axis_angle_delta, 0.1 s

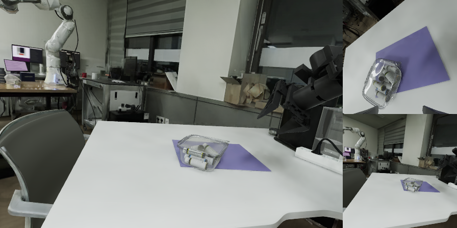R 451 -57 187, 80 12 -59, -27 -81 -52, 74. Camera -7 384 300, 94 -27 -20, -25 -96 11

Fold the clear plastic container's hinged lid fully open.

position: 6.7 -0.5 -3.8; rotation: 0.89 -0.25 -0.37 21.6
